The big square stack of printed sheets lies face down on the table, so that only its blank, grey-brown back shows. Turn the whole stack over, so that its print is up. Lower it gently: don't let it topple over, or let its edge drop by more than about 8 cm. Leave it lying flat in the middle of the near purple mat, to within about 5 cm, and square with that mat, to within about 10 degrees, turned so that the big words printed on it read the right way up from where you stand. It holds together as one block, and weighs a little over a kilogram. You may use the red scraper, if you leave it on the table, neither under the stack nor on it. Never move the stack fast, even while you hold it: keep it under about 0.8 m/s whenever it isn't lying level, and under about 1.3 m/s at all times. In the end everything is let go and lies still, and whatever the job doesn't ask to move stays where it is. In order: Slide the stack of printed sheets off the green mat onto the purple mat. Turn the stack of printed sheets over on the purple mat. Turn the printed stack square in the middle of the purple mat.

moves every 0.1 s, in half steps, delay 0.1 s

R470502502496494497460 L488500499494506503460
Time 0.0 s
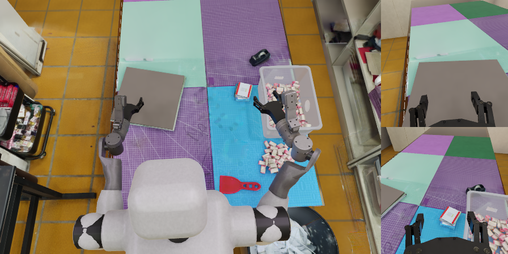C567 R568738385470527591595501531073e562765264 L432777402511529595599499489073e426767260

R440504503491488491460 L476502499489510505460
R426500503489486489460 L464496502489510509460
R426502503489486489460 L468496504489512507460
R426502503491486489472 L466500502487512508470
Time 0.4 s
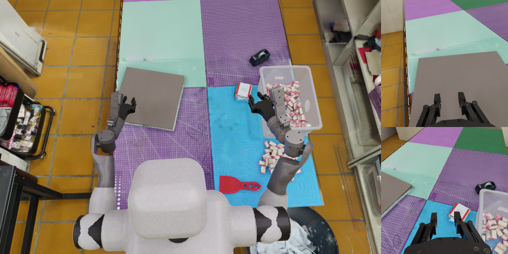C567 R556739385465536586592498538020e565764267 L428778402517537591598502481022e419766262

R428504503491486489489 L466500502487512508487
R428508503491486489500 L468500502487512508500
R428512505491486489500 L466502502487512510500
R430516504489486489500 L468502502489512507500
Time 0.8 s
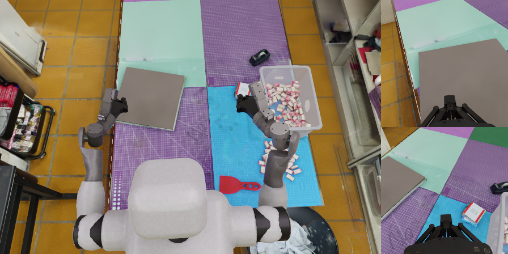C567 R542742385460546580588495547000e569763272 L422779401523547585596505472000e409762267

R432520504489486489500 L468504502487512508500
R430522504489484489500 L468506502487512508500
R426520503489484491500 L468504504487512508500
R428522505489486493500 L468508502487512508500
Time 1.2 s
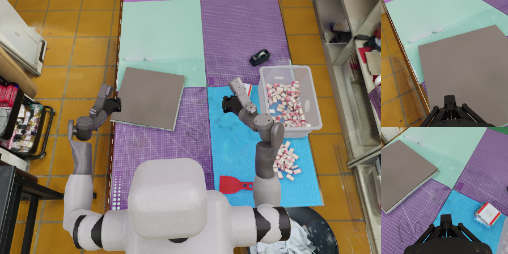C567 R528747386457556571582492556000e566762280 L417780401528556578592506462000e400756272

R430528502489486493500 L468508502487512510500
R432530502489486491500 L468508502487510510500
R436534504489486491500 L468508502487510508500
R438540503487486490500 L470512502487512508500
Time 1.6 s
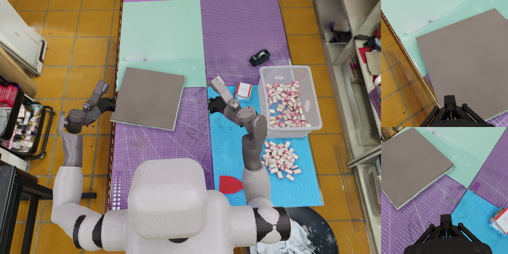C567 R515753386454564562576492565000e560761287 L411782401531565569588507454000e393749277

R442542501487486490500 L468512502487512510500
R444544501487486490500 L470512502487512508500
R448548502486488488500 L470512502487512508500
R450548502486488488500 L470512502487512508500
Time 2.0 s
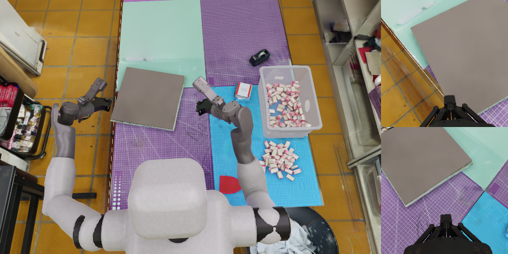C567 R503763387453572551568492573000e559760292 L406785401534573559583506445000e388743283

R452550500487486490500 L472514503489512507500
R454554502487486490500 L472516503489510509500
R458556501487488490500 L472518501487510510500
R462560501489486489500 L476518501487512508500
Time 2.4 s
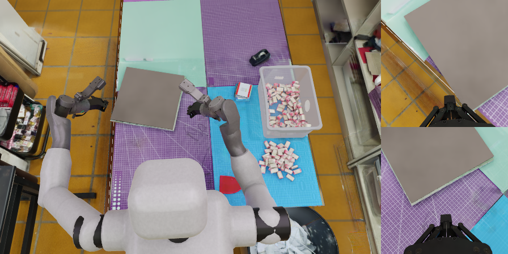C567 R494774387455580540561495579000e557757298 L401789401534580549577505437000e387737289

R468562502489486489500e502482532 L478520503487512508500
R472558501489488491500e508480533 L484520502487510506500
R491536505495494491500 L490510503492506503500
R492530501495494495500 L494510503494506503500
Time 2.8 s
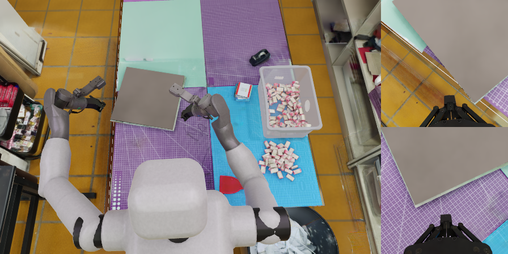C567 R488786387458586530553497585000e556754303 L397793400534586539572503431000e388732296

R492532501493492495500 L496514500495506505500e500478520
R494532501493494495500e510486519 L498512502494506503500e500476518
R494522501496496497500e514486518 L490508499495504505500
R502520504498496496500 L494506501496502502500
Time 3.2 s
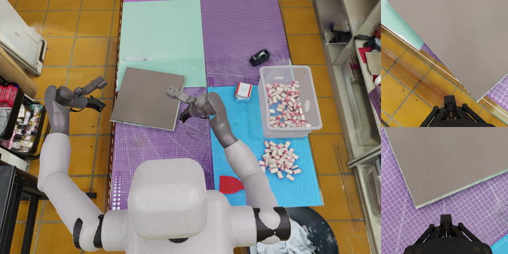C567 R486792387459588524549499587000e556752306 L396795400534588534569501428000e388729300

R498516502498496498500 L498506500496504502500
R498514500 L498506500
R496512498498498498500e508490513 L500504502498502500500
R496514498498496496500e510488515 L500504500498502502500
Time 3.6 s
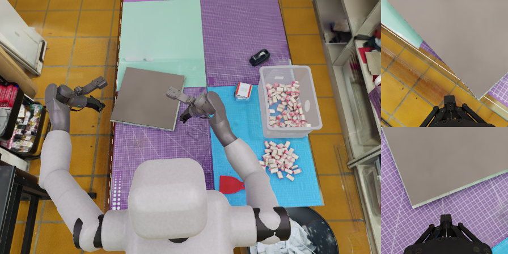C567 R486795387460589522547500588000e556751307 L395797400533589531568501426000e390727302

R503512506499498494500 L500504502498504502500e499482510
R498508502 Le497480510
L488500499
Re507496505 L492500499
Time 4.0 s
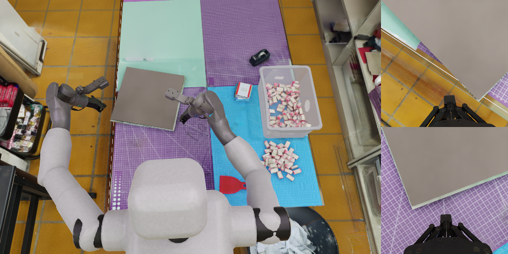C567 R486798387461590520546500589000e557750309 L396798400533590529566500425000e390725304

Re507496505
R504500503
hold
hold
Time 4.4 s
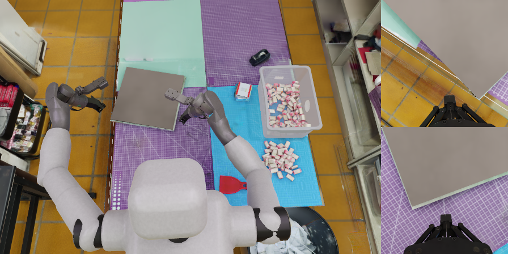C567 R486798387462590520546500589000e557749310 L396798400533590529566500425000e389725304

hold
hold
hold
hold
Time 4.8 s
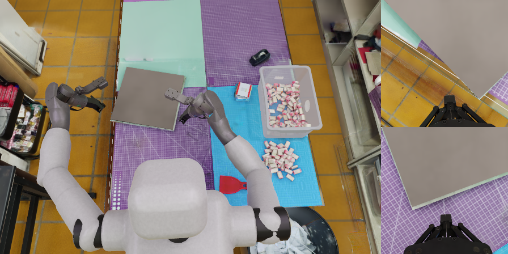C567 R486798387461590520546500589000e557749310 L395798400533590529566500425000e390725304

R490528503 L510528501
R483556508 L520556500
R484544498 L523546493
R483524496 L519526494
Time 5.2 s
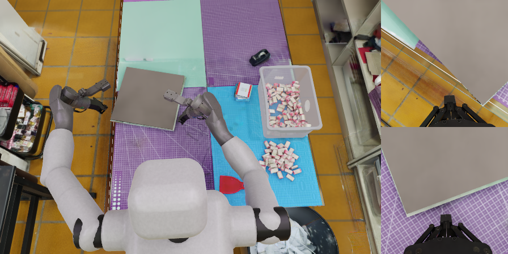C567 R484804388462590521546499589000e554750309 L397803401532590530566501425000e391727304

R478516501 L522518497
R476508499498498502500 L532514496498502498500
R476498499500496504500 L536506496498504496500
R471488497501496506500 L538500497499504494500
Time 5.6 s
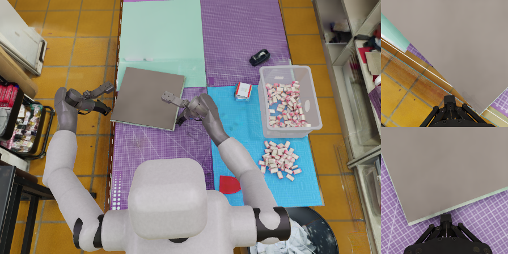C567 R481807388461590520546500589000e551750309 L401806400533590529566500425000e392729304

R469486494501496506500 L542502495499506492500
R486484488501492506500 L560498483499510492500
R502480484501490506500e534498500 L577496469499514492500e479504472
R525488477499490506500e552500496 L589504451497516492500e473508463
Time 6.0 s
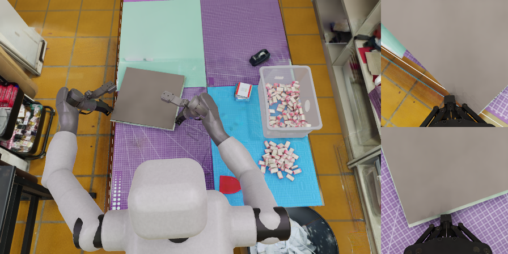C567 R480805388459589520544501590000e552750309 L405804399536589530565500424000e391729302

R546494480502492502500 L572510443498514500500
R558506481500494498500 L556508443498510500500
R552504480500492500500 L560508442498512500500
R554502481500492500500 L562508444498512500500
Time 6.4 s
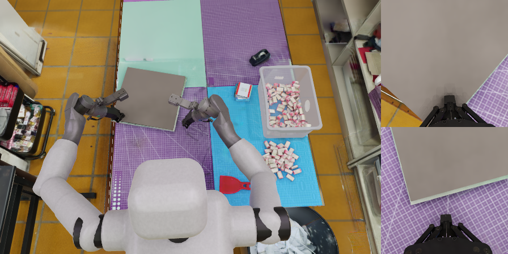C567 R489804384456588517538501592000e563750307 L419804390539588527558499419000e386731295

R558504481498494500500 L564506444498512498500
R537502488 L542506461498508498500
R537502488500496500500e541490493 L540506461498508500500
R544502483500492502500e553484490 L551504454498508500500
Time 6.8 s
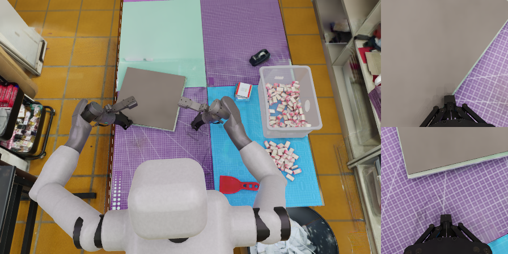C567 R499804381455588515535502594000e571750304 L429804382541588524553499415000e384732290

R559504487502494498500 L559502451500510498500
R548502484500494498500 L553502455500510500500
R542502483500494500500 L547502458500508500500
R527502491 L531500474
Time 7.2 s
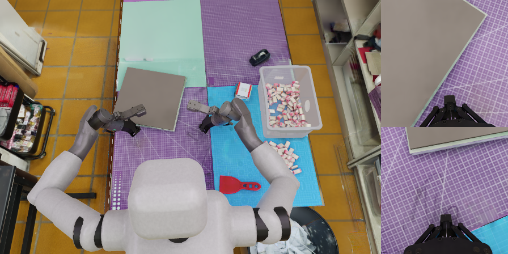C567 R509804378455588513530501595000e580747302 L439805373542588521547499412000e382733286

R522508499500502498500e522484501 L495506489498500502500
R523510505500504496500e521482508 L472510501499496506500
R529510509501504492500 L470510502499496506500
R517504510 L479504507
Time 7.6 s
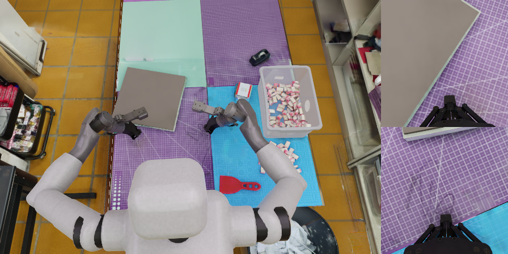C567 R514806378457589514531500595000e584745301 L438806371540589521547499412000e382733285

R514500512 L481500510
R512498515 L485498510500498502500
R510498513 L487500508
R509498511e510484513 L489500507
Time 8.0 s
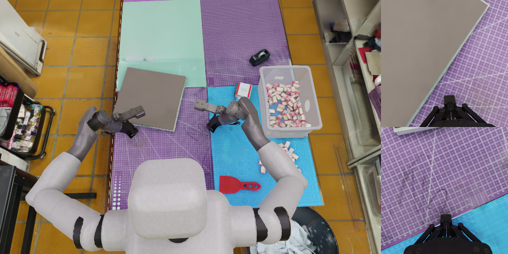C567 R517806380458590514532500595000e585744303 L435806373539590522549500413000e382733286

R507498509e510482513 L489500507
R511500511 L491498507
R507500507 L493500507
R504500503 L498500504
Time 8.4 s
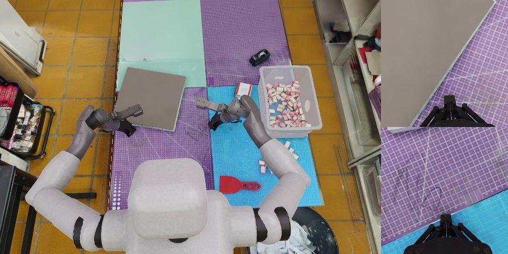C567 R518806382458590514532500595000e586741304 L433806375539590522549500413000e382732286

hold
L504500498
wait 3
R494500499 L502502500
R490502499 L502504500
R486504500 L500506500
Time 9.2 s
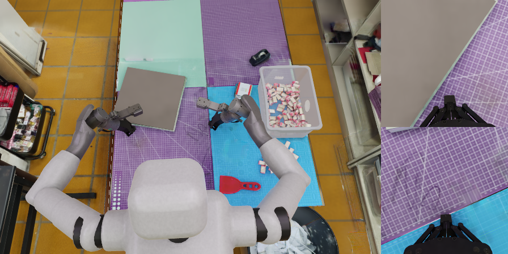C567 R518806383458590514532500595000e586741304 L433806375539590522549500413000e382732287

R486504500 L500506500
R486504500 L500506498
R486504500 L498506500
R490504499 L498506500
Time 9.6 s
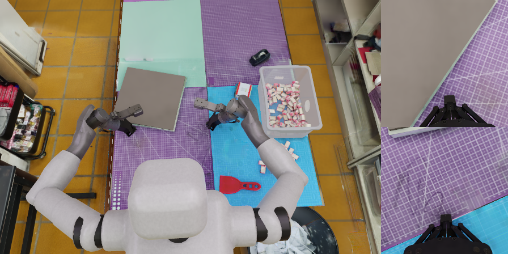C567 R515807382458590514532500595000e585742305 L433806375539590521549500413000e382733287

R492506499 L498506500
R490508499e499496506 L498508500
R490508499e499496508 L498508500
R496508500 L498510500
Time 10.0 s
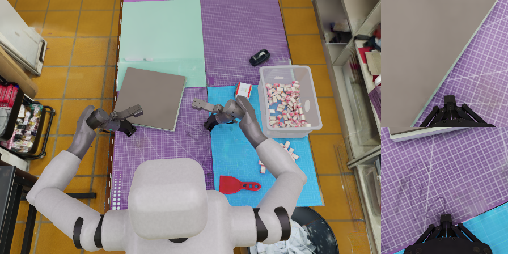C567 R513808382458590514532500595000e584742305 L433807375539590521549500413000e382733287

R500508500 L500512500
R498510498 L500514500
R498512498 L498514500
R498514498 L498514500
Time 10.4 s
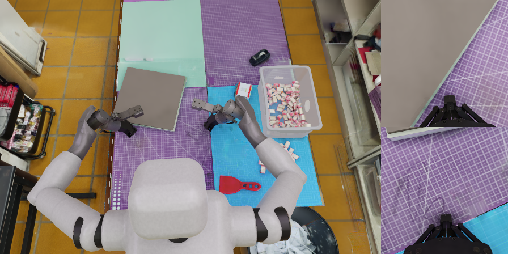C567 R513809383458590514532500595000e584742306 L433809375539589522548500412000e383733287

R500500500 L500500500
R500500500500500500500 L500500500500500500500
hold
hold
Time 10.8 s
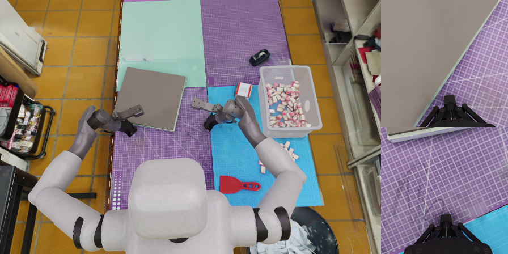C567 R513809383458589514531500595000e583742306 L433809376539589522548500412000e383733287

hold
hold
R488480501500504500500 L481464506500494500500
R476460505500508500500 L465426512500488500500
R461458509502506500500 L451428532502488502500
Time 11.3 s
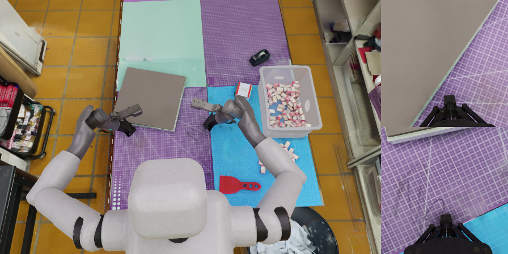C567 R512807383458590515534500594000e583742306 L431805375539590522551499414000e382732287

R455468511502506500500 L448454540502490500500
R459478509 L446470539500490500500
R457482509500504500500 L443480541500490502500
R457486509500506500500 L441490547502490502500
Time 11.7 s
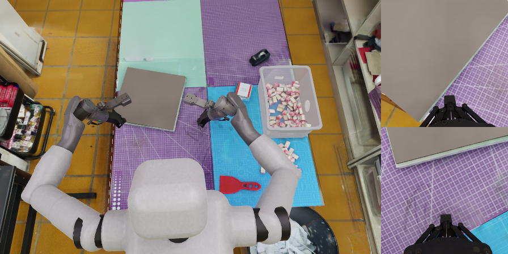C567 R504801385459590517538500592000e579742309 L421796382537590525557499418000e380728289

R457488507500504500500 L447496545502490500500
R459490509500506500500 L447500543500490500500
R457492509500506500500 L447504545500490500500
R459492507500504500500 L453504542500492500500
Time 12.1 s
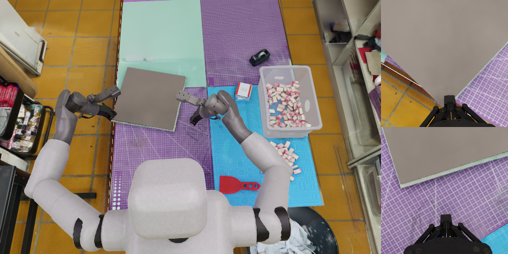C567 R496800386460590518542500591000e572743312 L409796391535590528563500422000e383727294

R475494507 L471502528
R481498506502502500500 L479502523500496500500
R481500506 L479506523500496500500
R478500503500502500500 L479506523500494500500
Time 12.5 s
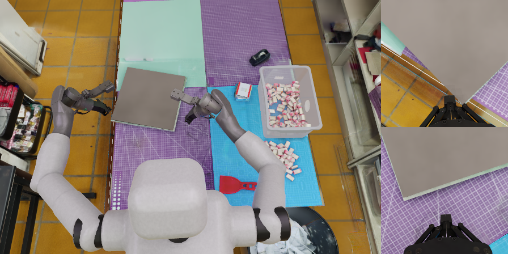C567 R491799387461590520544500590000e568743313 L402798396534590529565500424000e386726299

R484500504 L482504518e508486519
R486498504500502500500 L486502516e506484515
R488498503e484508498 L486500514500498502500
R490498503e483508496 L492500513
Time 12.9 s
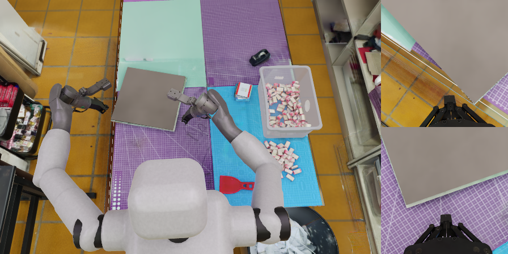C567 R488799388462590520545499589000e565744314 L399799399533590529567499426000e388724303

R488502499498502502500 L493500511
R490502499 L491500511500498502500
R490502501 L491500511
R494500501 L495498509
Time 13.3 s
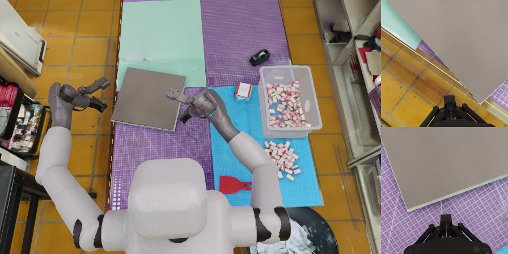C567 R486800388461590520546500589000e562745313 L397800401532590529568500427000e389723305

L498498504
hold
L502498502
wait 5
R498528498 L508528497
R497556494 L515556492
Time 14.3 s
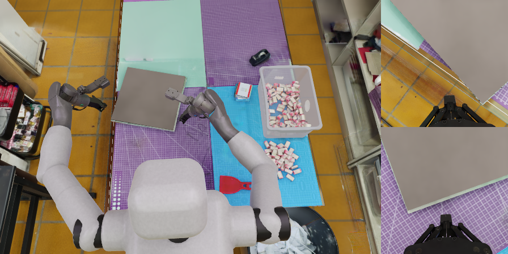C567 R486800389461590521546500589000e562745313 L397800402532590530568500427000e390723305

R501550488 L513550488
R493528493 L511526491
R484516502 L514514496
R478508501 L524512495500500496500
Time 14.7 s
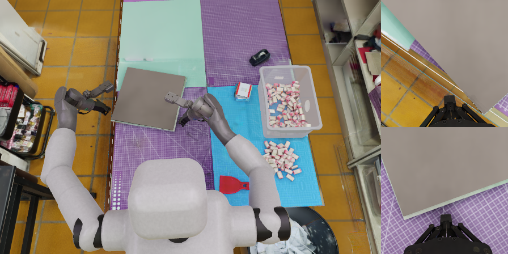C567 R484807388461590520546500589000e559747311 L399807401531590530568500427000e392726305

R476500499500500502500 L530506496
R474490499502498504500 L536502498499502494500
R465484496503494508500 L544500497501506492500
R463482494501494508500 L548500496501508492500
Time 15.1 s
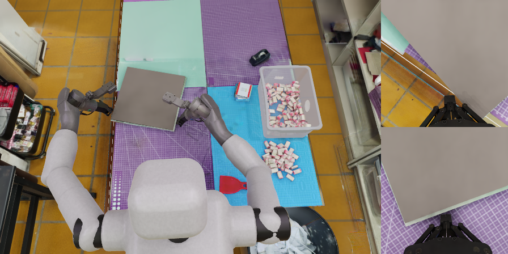C567 R482808388462590521547500588000e557748312 L402808401532590530569500427000e392727304

R461478493501492510500 L554498496499508490500
R478476488501490510500 L568496482499512490500
R494474483503488510500 L585494470499516490500
R509480475501486508500 L602494458501518488500
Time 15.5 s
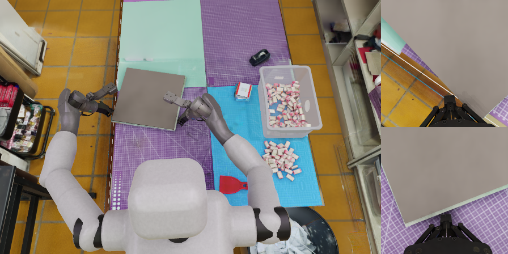C567 R484807389461590521546499589000e559747311 L403808399531590530567501426000e390728302

R516486468499486508500 L609492451501518488500
R516486468499486508500 L609492449501520488500
R514486466497484510500 L609490449501520488500
R514486464497484510500 L608490447499520488500
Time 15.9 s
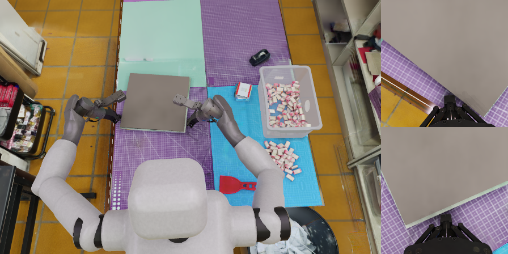C567 R495807386460590520542498591000e568747309 L414808390534590528562501421000e385730295

R518488464497486508500 L610490444499520488500
R494486470497488508500 L588488463501516488500
R494486470497488510500 L588488461501516488500
R504486465497484510500 L597488454501516488500
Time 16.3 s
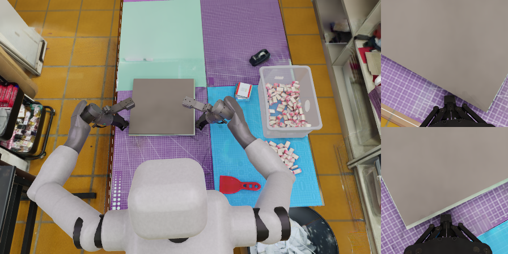C567 R505807384460590518538498593000e577746306 L423808382535590525556501417000e383731290

R512490464497486508500 L607486449499518488500
R506488467497486510500 L601486452499518488500
R502488466495486511500 L595486454501518488500
R484488470495488511500 L577486469501514488500
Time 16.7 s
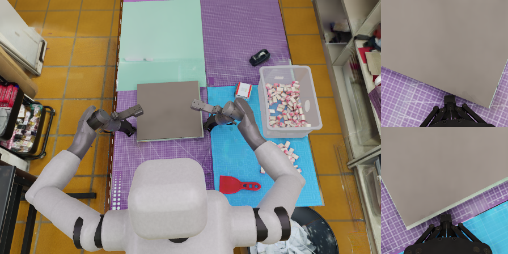C567 R514807381459590516533498594000e583744303 L433808375537590523550501413000e382732287

R481494480497494506500 L540490485499506492500
R484496484497496504500 L515492494500502496500
R492500487496498502500 L505496495500500498500
R493500489 L506496497
